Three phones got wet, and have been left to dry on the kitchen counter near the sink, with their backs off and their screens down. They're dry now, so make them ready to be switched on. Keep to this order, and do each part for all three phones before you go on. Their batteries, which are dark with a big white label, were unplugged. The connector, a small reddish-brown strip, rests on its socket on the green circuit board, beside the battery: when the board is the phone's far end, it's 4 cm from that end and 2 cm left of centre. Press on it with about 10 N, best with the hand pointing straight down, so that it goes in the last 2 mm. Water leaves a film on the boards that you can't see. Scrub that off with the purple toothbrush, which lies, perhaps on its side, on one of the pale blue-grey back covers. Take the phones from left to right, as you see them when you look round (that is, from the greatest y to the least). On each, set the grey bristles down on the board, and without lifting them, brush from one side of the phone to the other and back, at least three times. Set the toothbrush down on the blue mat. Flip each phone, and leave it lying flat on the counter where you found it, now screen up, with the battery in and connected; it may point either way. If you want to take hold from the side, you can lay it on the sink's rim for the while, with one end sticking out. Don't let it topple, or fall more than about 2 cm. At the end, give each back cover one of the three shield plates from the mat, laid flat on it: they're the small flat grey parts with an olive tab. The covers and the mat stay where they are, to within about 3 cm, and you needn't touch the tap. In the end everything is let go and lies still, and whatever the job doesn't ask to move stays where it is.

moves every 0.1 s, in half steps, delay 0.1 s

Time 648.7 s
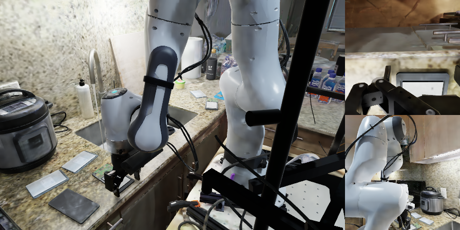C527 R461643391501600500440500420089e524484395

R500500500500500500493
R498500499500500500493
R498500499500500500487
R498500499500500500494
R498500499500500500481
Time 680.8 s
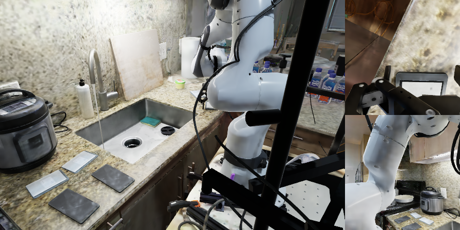C527 R554642536500600499401500514089e554495453

hold
hold
hold
hold
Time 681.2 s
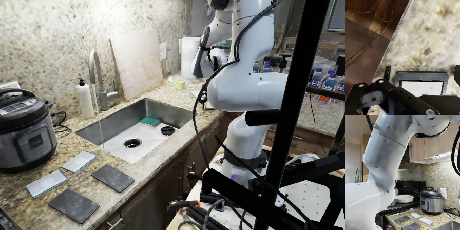C527 R554642536500600500401500514089e554495453

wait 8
R500498500500502500493
R500498500500502500493
R500498500500502500487
R500498500500502500494
R500498500500502500481
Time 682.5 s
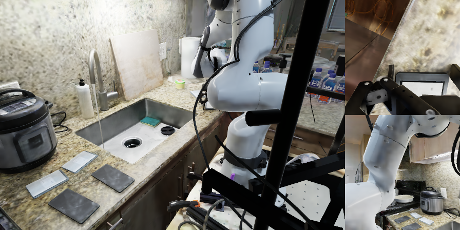C527 R554642536500600500401500514077e554495453

R499500497500502500486
R499500497500502500486
R499500497500502500487
R499488497
R499474497
R506470496500488500490
R511468494500478500490
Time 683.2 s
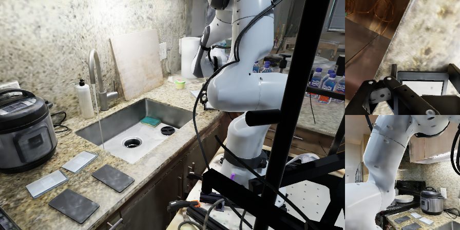C527 R555642536500600500401500514074e554495453

R520472489497462501490
R528480486497452501490
R531484483497444501490
R531486483498442499490
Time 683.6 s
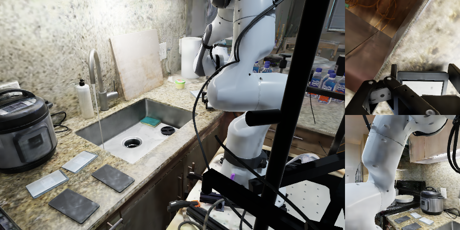C527 R557640535500600501400500499074e556494451

R529486484498440499490
R525486487498440499490
R524486489500440500490
R524486489500440500490
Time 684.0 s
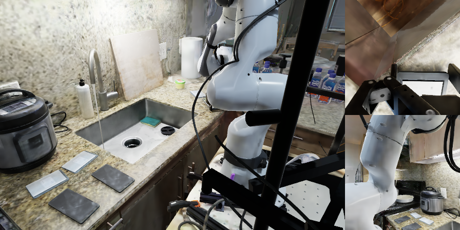C527 R562640533500600500404500472074e559493450

R526486489500440500490
R528486490500440500490
R528486490502440501490
R528486490503438499490
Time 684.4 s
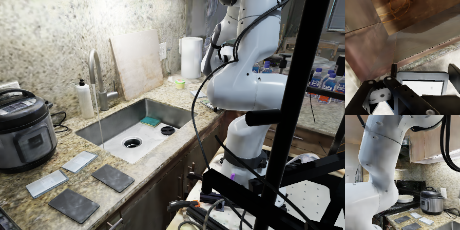C527 R567640531500600499415499447074e562493449

R527488492503440499490
R524488495503444499490
R516488498503458499490
R510492502503470499490
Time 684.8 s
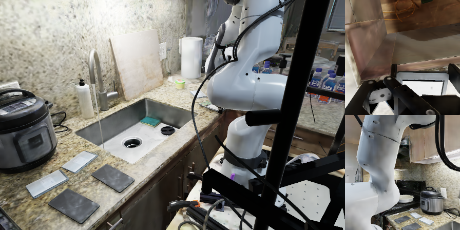C527 R571640529500600498432499427074e565492448

R506498502504476500490
R502498505504482500490
R499502506502486501490
R501506509502490501490
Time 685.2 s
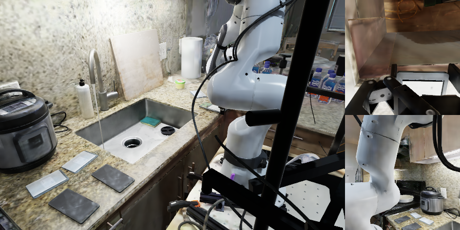C527 R572641528500600499439499421074e566492448

R500508511502492501490
R500508511503494499490
R499506513503494499490
R499504513503494499490
